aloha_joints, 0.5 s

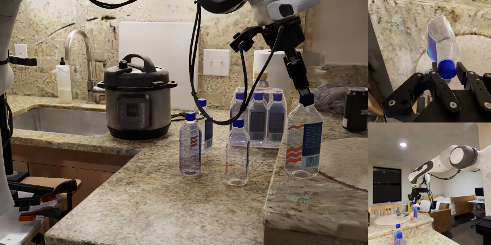R joints -4 24 1 -83 1 130 1, 781 -39 172, 38 -2 -93, 5 100 0, 38. Camera 662 -967 377, -14 95 -28, 99 15 0
[-0.067, 0.426, 0.015, -1.451, 0.026, 2.269, 0.014, 0.43]

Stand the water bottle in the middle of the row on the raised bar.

[-0.056, 0.216, 0.040, -1.702, 0.024, 2.318, 0.016, 0.80]
